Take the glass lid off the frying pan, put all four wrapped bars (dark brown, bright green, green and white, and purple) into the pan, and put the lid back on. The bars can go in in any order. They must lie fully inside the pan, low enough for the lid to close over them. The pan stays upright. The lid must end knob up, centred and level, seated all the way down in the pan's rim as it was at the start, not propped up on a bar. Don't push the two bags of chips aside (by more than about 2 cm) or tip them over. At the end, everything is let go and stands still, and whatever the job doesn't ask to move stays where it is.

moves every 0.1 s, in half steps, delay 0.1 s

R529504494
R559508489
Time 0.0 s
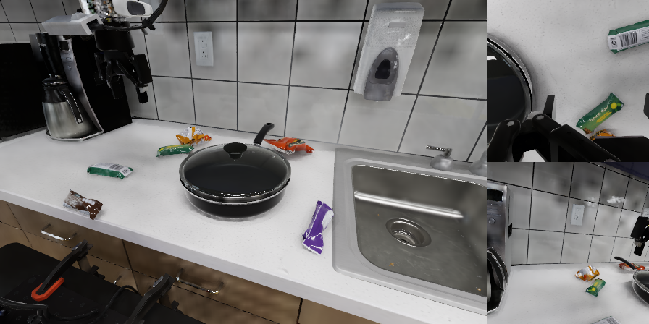C527 R432536394504600505412501548088e418425280

R565508486
R582510485498498501500
R589512484
R596514483
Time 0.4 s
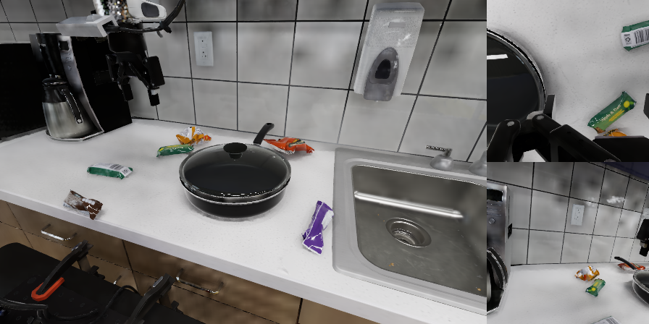C527 R442537391503600504413501549088e419425281

R601514482498498501500
R603514482
R602514483
R602512486497496500500
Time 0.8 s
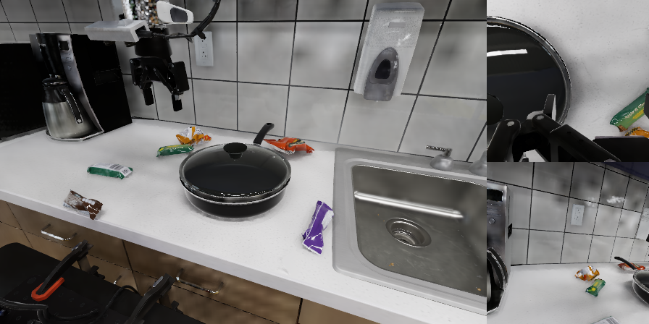C527 R455539388502600503413500549088e421425282

R602512486
R603510490
R606510491
R608508491497496500500
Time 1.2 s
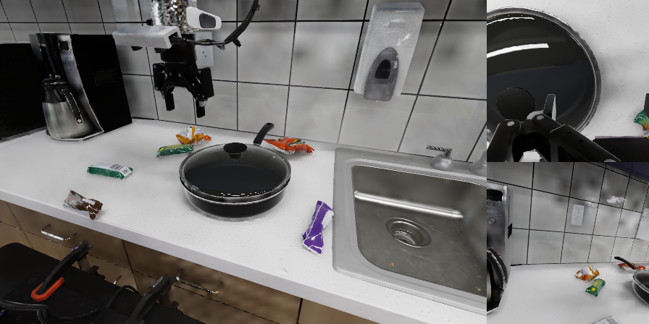C527 R470542385500600502413499549088e424426284

R604508492
R580506497
R568504499
R558504500
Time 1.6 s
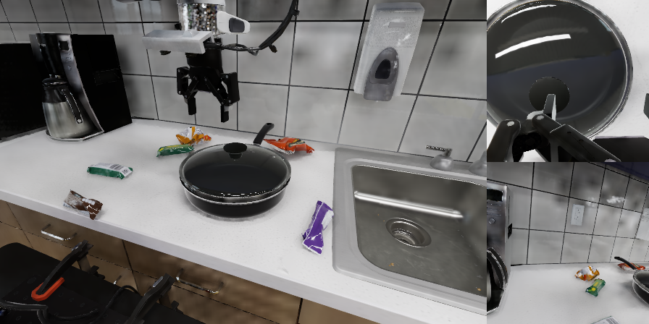C527 R480543383500600502413499549088e427426287

R557502498
R554500498
R548500498
R544500499497498500500
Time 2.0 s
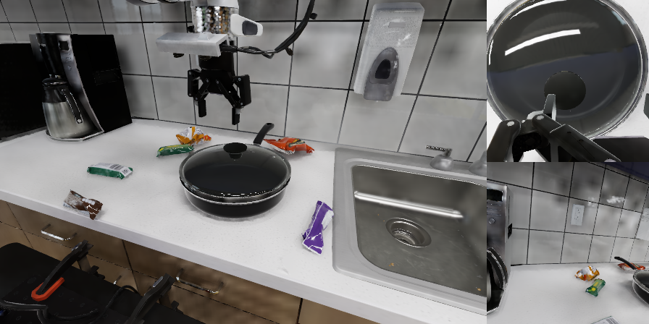C527 R486544382500600501413499549088e429427289

R540500500
R537498500
R536498498
R533498498
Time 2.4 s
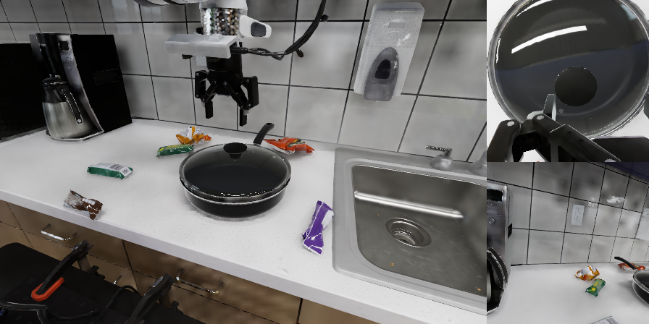C527 R490544382500600501413499549088e431427291

R527496498
R521496497
R517496498
R514496498
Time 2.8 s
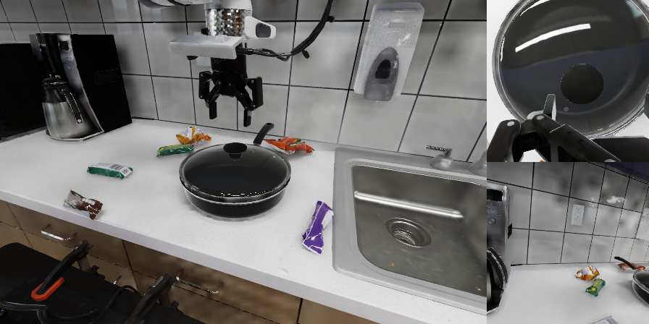C527 R492545382500600501413499549088e431427292

R514494498
R514494498
R513496500
R509498498
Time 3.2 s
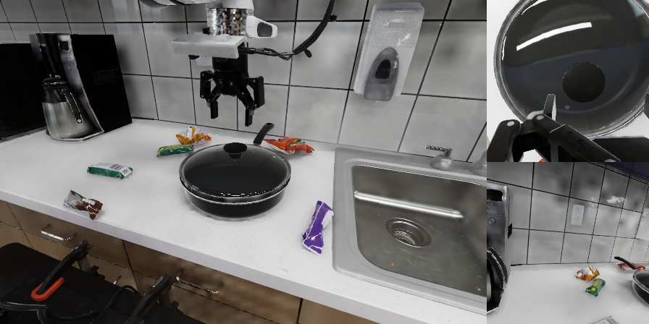C527 R493544382500600501413499548088e432427292

R503498497
R500500497
hold
hold
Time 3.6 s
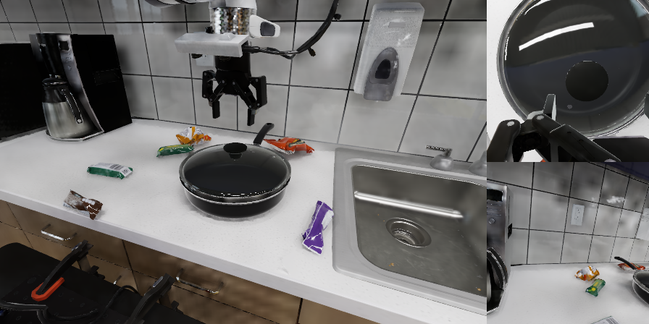C527 R494544382500600500412500548088e432428293

hold
R503528500
R506552500
R507560502
R508566503
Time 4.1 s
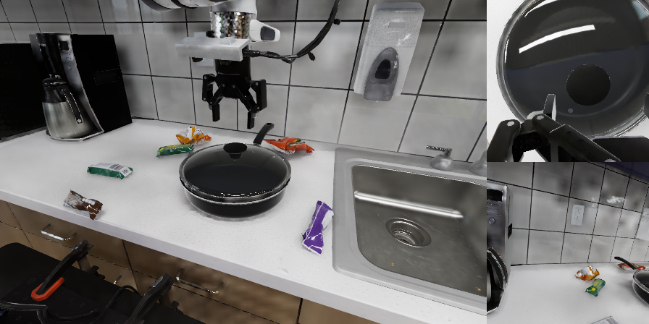C527 R494547381499600499412500548088e433428294

R507562505
R503552503
R501544502
R500536500506500498500
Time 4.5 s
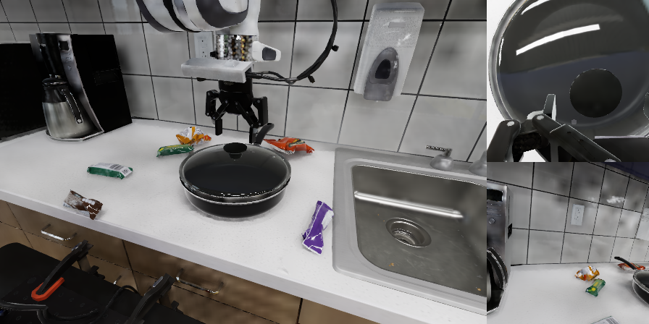C527 R495556381499600497412500548088e436430299

R500530500506500498500
R498526501506500498500
R498524501506502498500
R497524500506502498500
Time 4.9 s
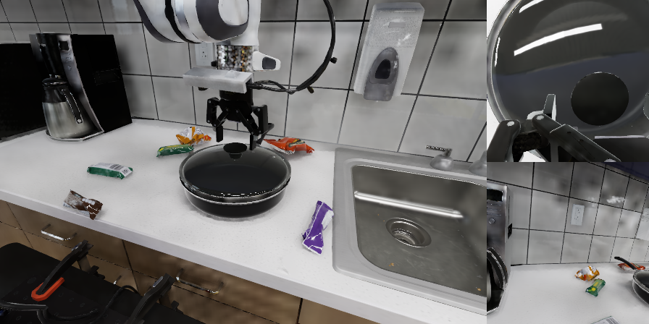C527 R495559382499600497412501547088e437431301

R497522500506502498500
R497518500506502498500
R497512500506502498500
R497508500506502498500
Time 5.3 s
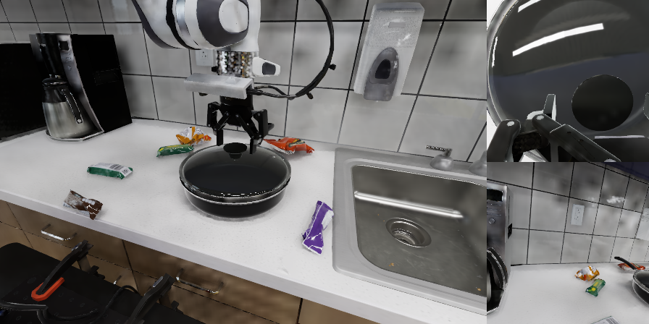C527 R495562382499600497412501547088e438431302

R497506500506502498500
R497504500506502498500
R496504498506502498500
R495502497
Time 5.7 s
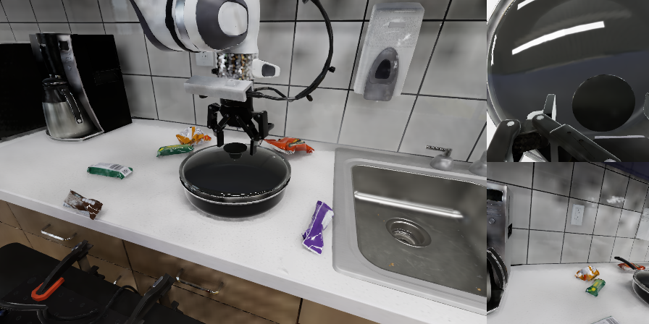C527 R496563382500600498412501547088e438431303

R495498497
R495494497
R496492498
R497492500
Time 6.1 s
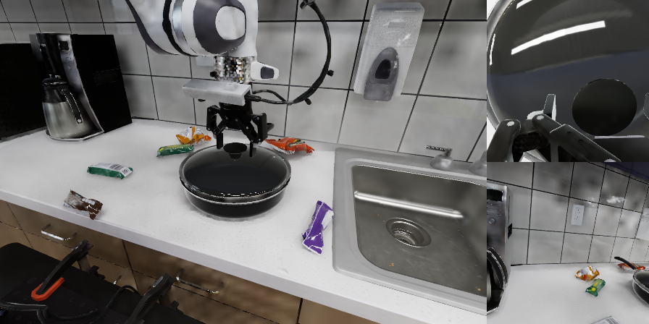C527 R495563382501600500412501547088e438431302

R497494500
hold
hold
hold
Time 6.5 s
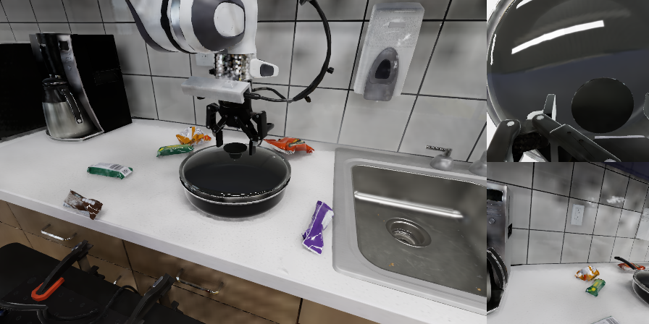C527 R495562381501600500412501548088e437431301

hold
hold
R498502501498500501460
R498502501498500501460
R500502500498500501460
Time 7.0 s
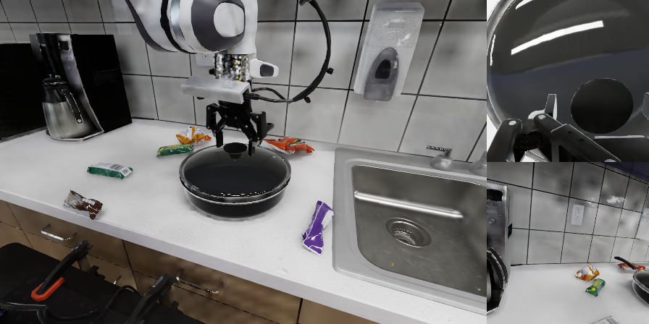C527 R495562381501600500412500548081e437431301

R500502500498500501460
R500502500498500501460
R500502500498498501460
R500502500498498501460
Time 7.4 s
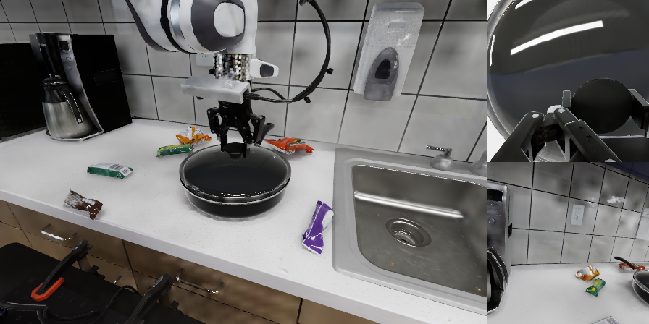C527 R495562381501600501412500548059e437431301

R500502500498498501460
hold
hold
hold
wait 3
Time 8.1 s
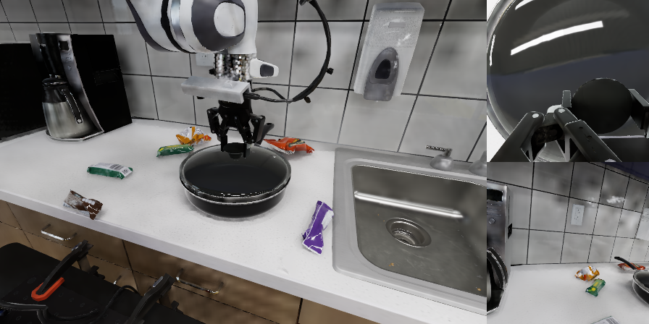C527 R495562381500600500412500548059e437431301

R500478500
R500452500
R486438515
R475424529
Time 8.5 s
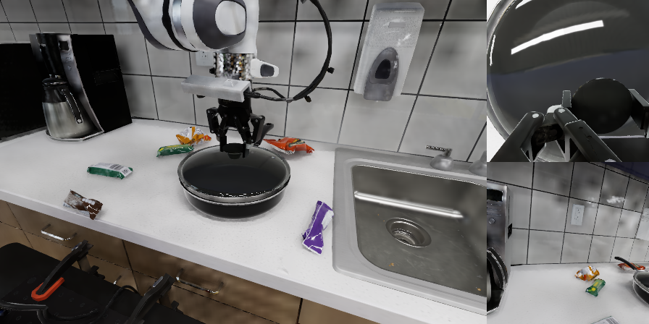C527 R494562380498600497412500548059e437431301

R455428552506500495490
R439436566508502493490
R430448571508504493490
R427458574506504495490
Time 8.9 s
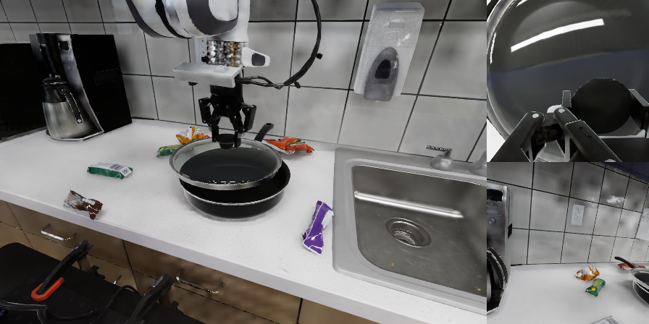C527 R488557386498600497411499546059e435430301

R428462573506506495490
R431464576506506495490
R452468563506506495490
R451472566506506495490
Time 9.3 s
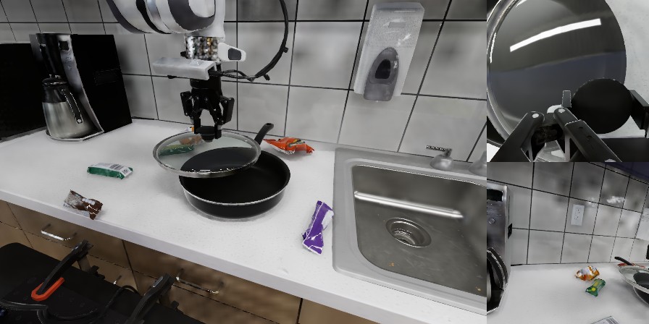C527 R476556394498600498411499546059e433430302

R448474569506506495490
R439474576506506495490
R451474566506506495490
R448474569506506495490
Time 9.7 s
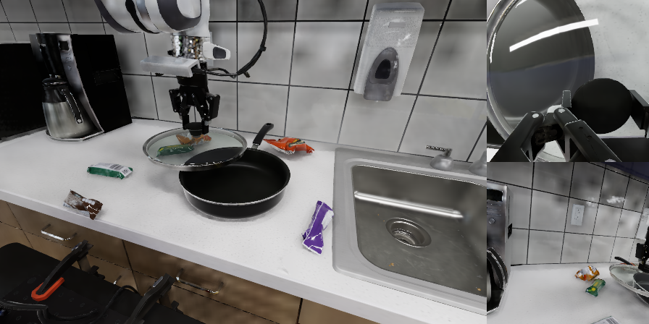C527 R467556401498600498411499546059e432431305

R447474573505506493490
R441472578505506493490
R451472569505504493490
R451472572505504493490
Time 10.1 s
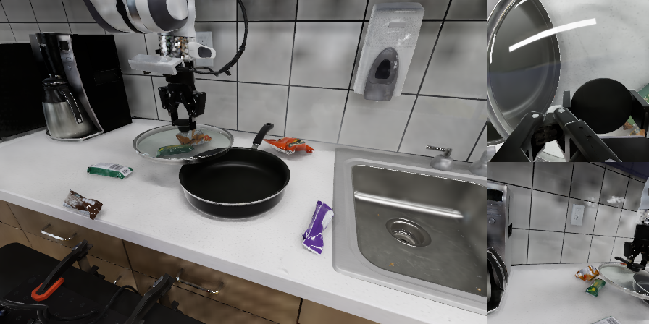C527 R457556409497600498411498546059e431432309

R449474573505504493490
R443474578505506493490
R455474568505504493490
R452474570505504490490
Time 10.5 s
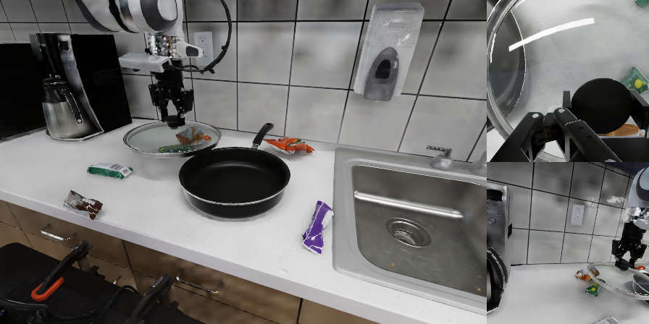C527 R448556416496600498411498546059e430434313

R449474573505504490490
R442472579505504490490
R452472570505504490490
R452474573506504492490
